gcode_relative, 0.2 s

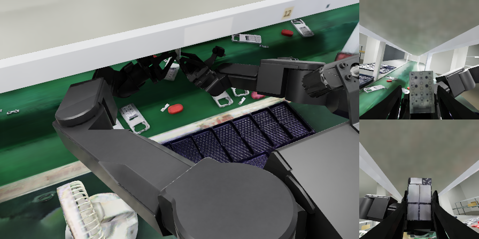R 543 30 252, 16 64 75, 98 -4 -17, 37. L 552 62 275, 5 -92 39, -98 3 19, 50. Camera -59 288 747, 59 -25 -77, -39 -92 0

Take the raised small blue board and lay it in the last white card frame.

T1 G91 G1 X-0.8 Y0.4 Z-1.0 A-0.4 B0.3 C-0.1 S33.1
T2 G91 G1 X-0.9 Y-5.5 Z2.5 A-1.6 B0.8 C1.0 S51.3
